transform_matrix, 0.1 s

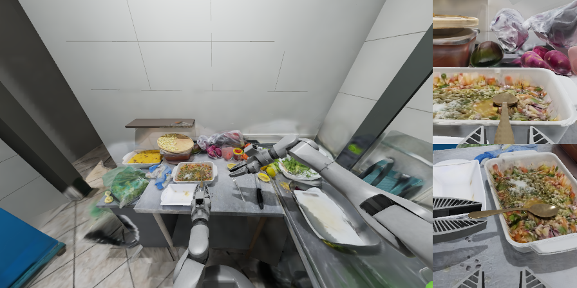R 555 -67 162, 15 73 -67, 98 -20 0, 30. L 540 109 64, 97 8 -21, 8 -100 0, 35. Base. Camera 58 25 680, 84 -1 -54, 0 -100 0
right matrix: 0.134 0.980 0.146 0.555 0.655 -0.198 0.729 -0.067 0.744 -0.003 -0.669 0.162; gripper: 0.030
left matrix: 0.211 0.079 0.974 0.540 0.016 -0.997 0.078 0.109 0.977 -0.001 -0.212 0.064; gripper: 0.035
base: 0.000 0.000 0.000

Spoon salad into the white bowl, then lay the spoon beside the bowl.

right matrix: 0.137 0.980 0.146 0.555 0.655 -0.200 0.729 -0.068 0.743 -0.004 -0.669 0.162
left matrix: 0.206 0.087 0.975 0.540 0.018 -0.996 0.085 0.111 0.978 0.000 -0.207 0.063; gripper: 0.000
